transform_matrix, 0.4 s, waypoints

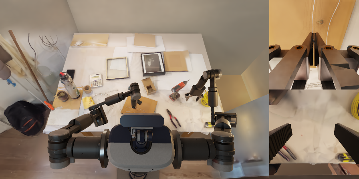R 456 -426 106, -3 0 -100, -1 -100 0, 75. L 415 35 51, 0 0 -100, -97 26 0, 1. Camera -165 15 1293, 52 2 -85, 1 -100 -1
right matrix: 0.999 -0.014 -0.032 0.456 -0.014 -1.000 0.005 -0.426 -0.032 -0.005 -0.999 0.106; gripper: 0.075
left matrix: -0.258 -0.966 -0.001 0.415 -0.966 0.258 -0.002 0.035 0.002 0.001 -1.000 0.051; gripper: 0.001

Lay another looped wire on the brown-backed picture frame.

left matrix: -0.266 -0.964 0.001 0.416 -0.964 0.266 0.007 0.035 -0.007 0.001 -1.000 0.029; gripper: 0.000
